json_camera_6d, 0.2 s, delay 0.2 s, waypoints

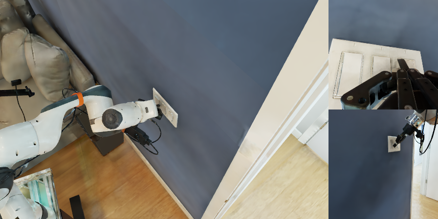R -30 -10 1308, 42 -12 90, -80 -53 30, 0. Camera 1515, 0 -50 -87
{"arm": {"position": [-0.030, -0.010, 1.308], "rotation": [-0.436, 0.842, 0.316, -0.797, -0.525, 0.300], "gripper": 0.000}}

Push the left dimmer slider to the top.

{"arm": {"position": [-0.023, -0.033, 1.287], "rotation": [-0.435, 0.837, 0.332, -0.792, -0.531, 0.302], "gripper": 0.000}}
